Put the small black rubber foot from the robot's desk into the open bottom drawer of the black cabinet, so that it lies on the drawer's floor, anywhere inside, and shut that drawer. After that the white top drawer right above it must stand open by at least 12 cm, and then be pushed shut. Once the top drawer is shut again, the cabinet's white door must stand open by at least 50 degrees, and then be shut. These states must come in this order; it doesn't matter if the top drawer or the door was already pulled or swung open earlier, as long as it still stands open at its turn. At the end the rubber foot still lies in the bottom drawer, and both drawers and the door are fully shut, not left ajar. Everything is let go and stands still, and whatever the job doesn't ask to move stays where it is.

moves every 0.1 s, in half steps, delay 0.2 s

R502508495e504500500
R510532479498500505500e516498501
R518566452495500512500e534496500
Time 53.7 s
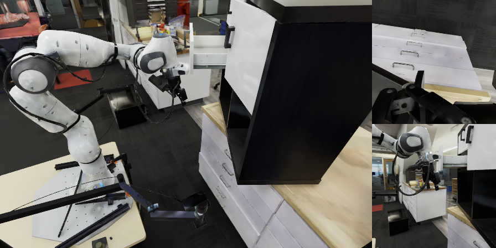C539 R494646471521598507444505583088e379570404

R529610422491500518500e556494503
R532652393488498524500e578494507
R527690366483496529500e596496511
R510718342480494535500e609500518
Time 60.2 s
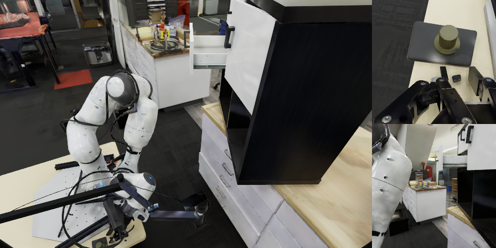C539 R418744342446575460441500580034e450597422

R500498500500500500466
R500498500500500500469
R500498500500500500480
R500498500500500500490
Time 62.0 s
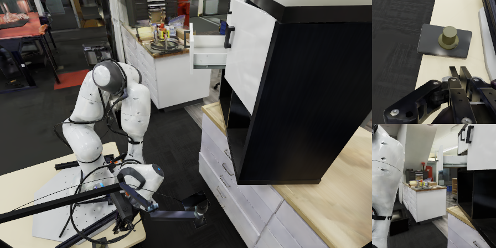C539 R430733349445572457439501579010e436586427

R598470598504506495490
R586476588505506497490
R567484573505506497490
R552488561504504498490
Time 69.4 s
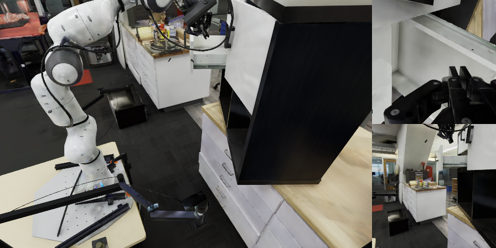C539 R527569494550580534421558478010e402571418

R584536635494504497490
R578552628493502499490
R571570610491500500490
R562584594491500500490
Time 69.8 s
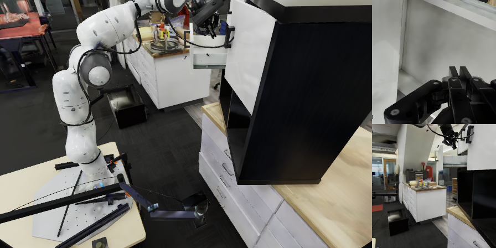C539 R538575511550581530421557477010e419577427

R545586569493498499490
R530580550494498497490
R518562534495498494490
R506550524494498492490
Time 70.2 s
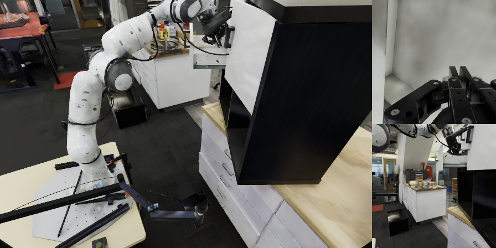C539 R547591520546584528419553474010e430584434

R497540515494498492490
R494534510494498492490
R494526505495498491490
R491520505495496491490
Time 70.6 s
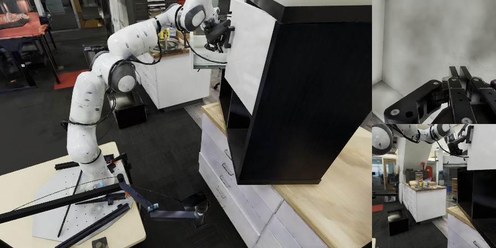C539 R550599522545585528419552473010e432586434

R487510505495496491490
R482502505495496491490
R479498507495496491490
R479498507495496491490
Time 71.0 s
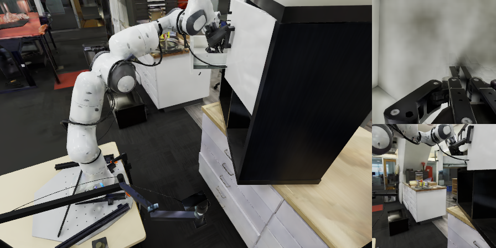C539 R551602522546585528419552473010e431585434

R481498507496496493490
R481498507496496493490
R483500507495498494490
R485506506494498497490
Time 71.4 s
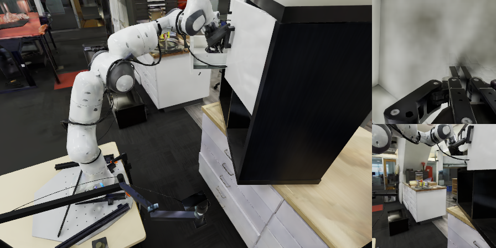C539 R550601522547584528420554473010e430584433

R490512503
R499512503
R504510500
R508504498
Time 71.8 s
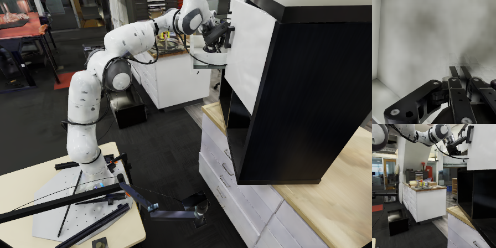C539 R548601523548584527422554470010e428583433

R506500499
R504498503
R503498505
R503498505
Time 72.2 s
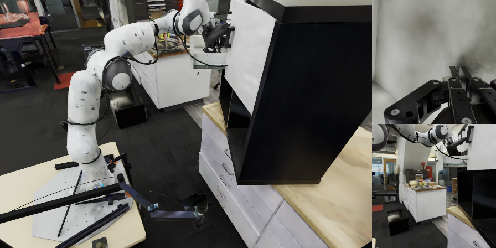C539 R548602522548584526422554470010e428583433

R502498504
R504498503
R504498503
R504498503
R504498503
R502500504
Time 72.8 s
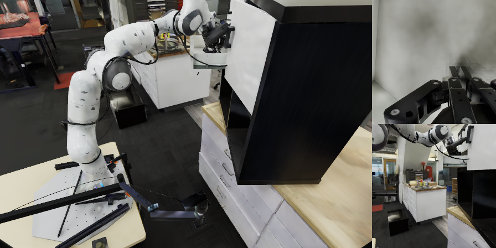C539 R548602523548584526422554470010e428583433

hold
R501502502501500502524
R501500502501502502524
R500500500501502502524
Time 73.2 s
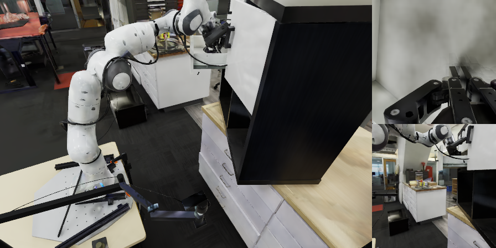C539 R548601523548584527422555470010e428583433

R497502499501500502514
R496506500
R495508498
R495508498
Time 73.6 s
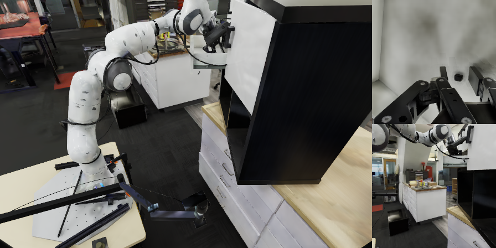C539 R549600523549583527422555471035e429583433

R495508498
R495508498
R495508498
R495508498
R495508498
R495508498
R495508498
R495508498
R495508498
R495508498
R495508498
R495508498
R495508498
R495508498
R495508498
R495508498
R495508498
R495508498
R492462502505508502500
R490416503512516501500
R484378499520528499500
R482350496525536496500
R473352487529542494500
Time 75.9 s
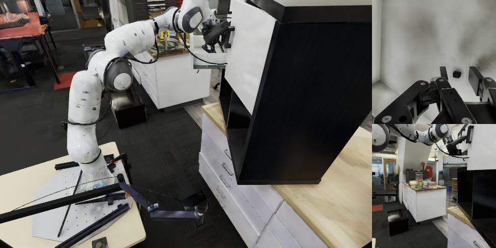C539 R547595523548583527419554478034e428583434

R466362482530546493500
R447380476530548493500
R428388470529548494500
R405402464529548494500
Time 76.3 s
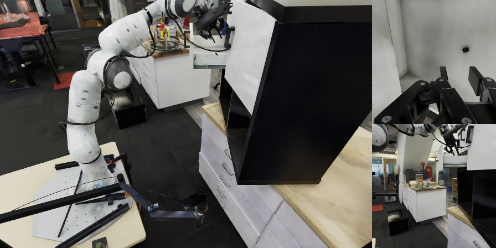C539 R541577522554579529417555504034e425582434

R387414460528548492500
R372436458528548492500
R368452458528546490500
R369478460530546489500
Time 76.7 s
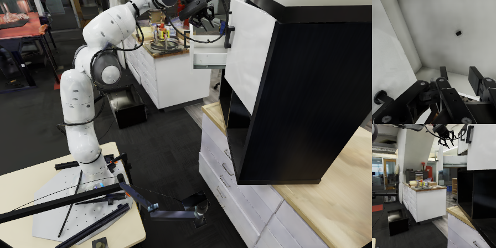C539 R527564521560575527420552531034e414576430

R373500460531544486500
R383526462533544485500
R391544464533542485500
R409564464535542484500
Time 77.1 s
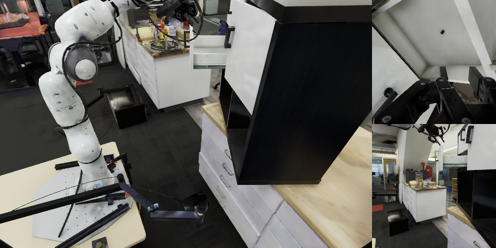C539 R509561519567570524431547556034e397571420

R423576465535542484500
R452588464535540482500
R474594464535538482500
R500578466527530483500
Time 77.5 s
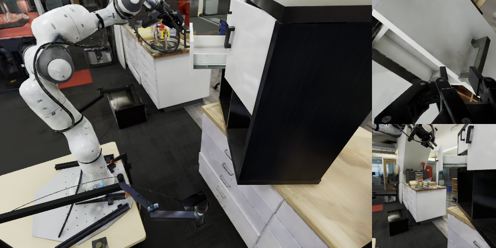C539 R497572517574564521446537576034e383570413

R516560469521522484500
R531530477513514486500
R539508484509508486500
R560492489505502488500
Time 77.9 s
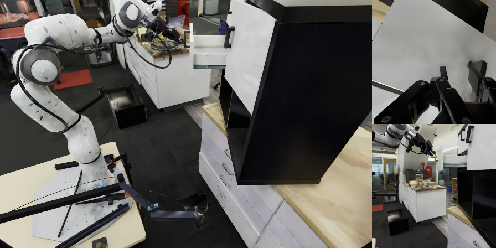C539 R498584514578559518459529587034e376570411

R579486495503500489500
R605484502503498492500
R625480507501498493500
R643478507501498493500
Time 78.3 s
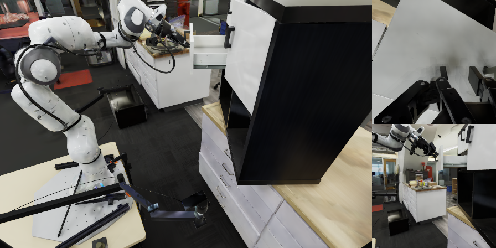C539 R506586512580558517462527588034e379570413

R657478506498496492500
R663478505498494492500
R663478505496494493500
R658476506496494493500
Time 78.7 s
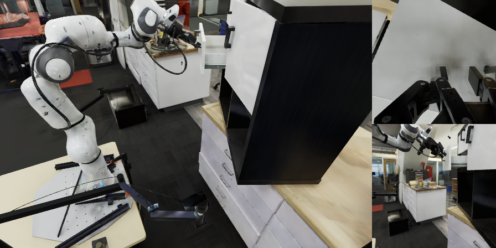C539 R525585512580558517463526589034e392570418

R653474508495494491500
R637474508495494491500
R624474508497494490500
R603474507498494492500
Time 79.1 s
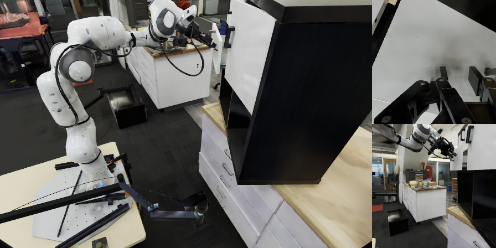C539 R541585512580558516463526589034e404572422

R589472506496494493500
R573472505495494491500
R561472504495494491500
R551472503495494491500
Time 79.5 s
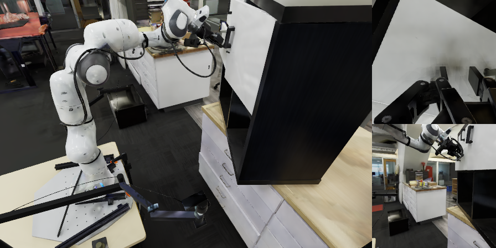C539 R553586513580558517463526589034e415575425

R544472502495494491500
R537472501495496491500
R533472499496496493500
R527472500496496493500
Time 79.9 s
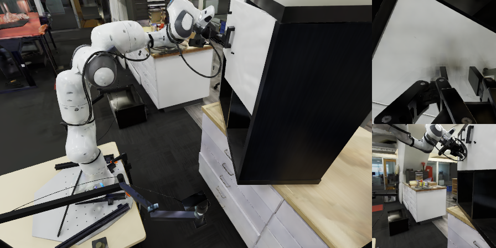C539 R557586513580557517462525589034e418576426

R522472500494496492500
R518472500494494492500
R515472499494494492500
R513472500494496492500
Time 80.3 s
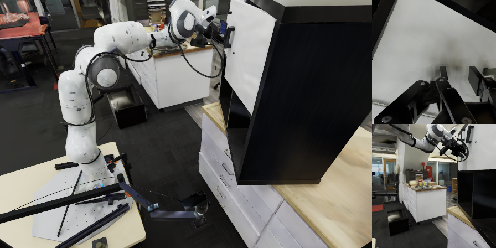C539 R559585513580557517463525589034e420577427

R512472498496496493500
R511476499496496493500
R509482500497496495500
R506490499
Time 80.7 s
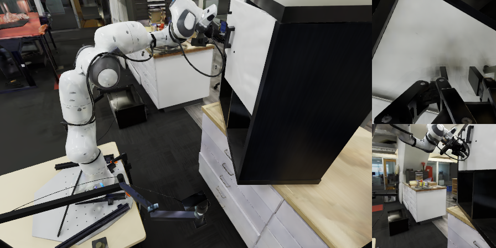C539 R560583513581556517462527588034e421577427

R504496500
hold
hold
hold
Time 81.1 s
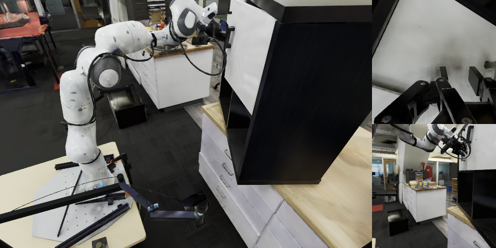C539 R560582513581555517461529588034e421578427

R471492504510504493519
R438482507519508484519
R418454516528512476516
R401436518533516476506
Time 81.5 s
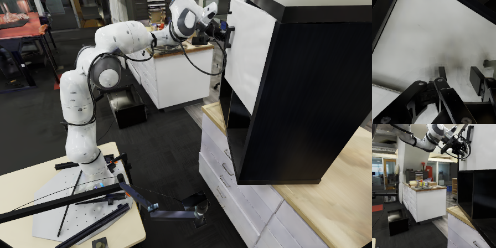C539 R559579516585549520463527589051e419577426

R404414523535518477500
R414400529535520477500
R437392535537518476500
R460390536537520476500
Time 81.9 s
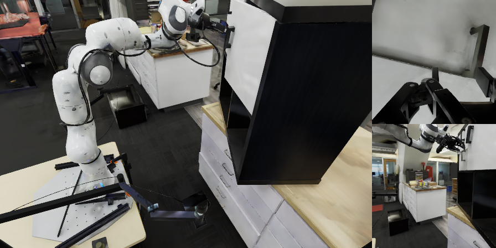C539 R550566520591535521471520594054e414575426

R489396535539520475500
R510404537542520476500
R531434534538516478500
R546460528534514482500
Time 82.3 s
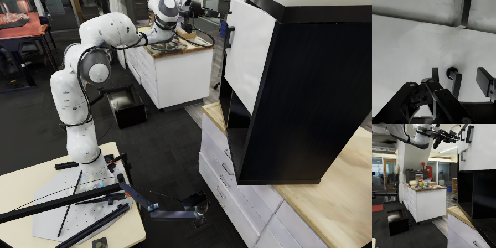C539 R546549525597517518481508598054e413575427

R549482520524510490500
R546492514518508495500
R535494511513506500500
R525492509510504502500
